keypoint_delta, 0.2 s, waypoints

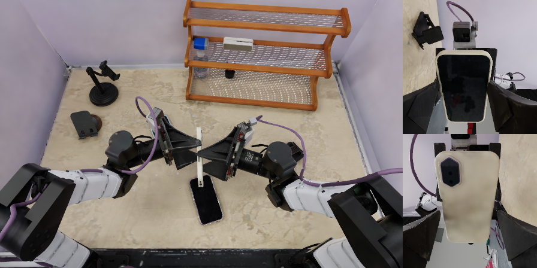R -8 613 255, -94 2 35, 2 100 -2, 92. L -27 613 288, 94 1 34, 1 -100 2, 76. Camera 802, -2 88 48, 100 2 0

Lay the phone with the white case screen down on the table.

R500499500501540499499456501 L500501501500525498500474498
